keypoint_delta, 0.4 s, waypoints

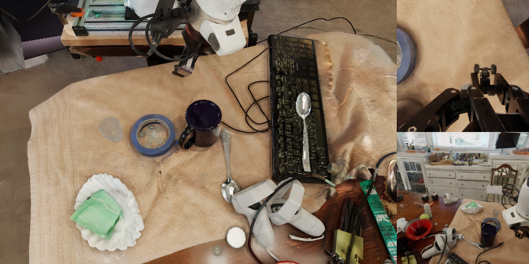R -36 550 458, -33 94 6, 20 1 98, 25. Camera 641, 1 89 45, 100 -1 0

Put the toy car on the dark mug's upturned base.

R530453437498497519485497471
